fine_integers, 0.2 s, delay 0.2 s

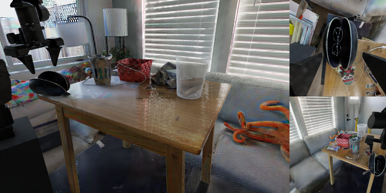R 168 221 102, 8 5 -100, 89 45 10, 86. Camera 39 -481 229, 61 70 -37, 75 -66 -1
16826,22138,10178,16165,26363,1347,8600

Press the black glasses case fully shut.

16885,22344,7611,16092,26589,980,8591
